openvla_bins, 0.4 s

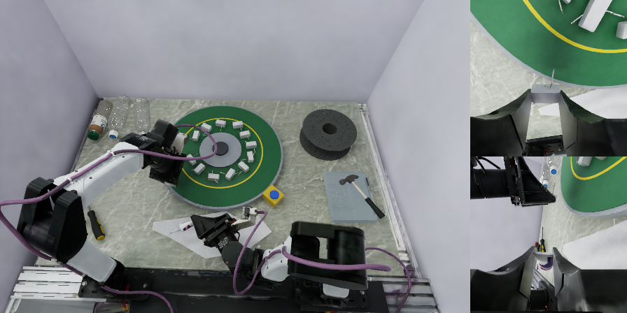R -104 178 781, -50 -67 55, 36 42 84, 26. L -208 77 880, 10 26 96, 96 25 -17, 38. Camera 867, 0 -54 -84

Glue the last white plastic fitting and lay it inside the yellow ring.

128 128 128 128 128 128 59 139 89 152 130 116 111 0
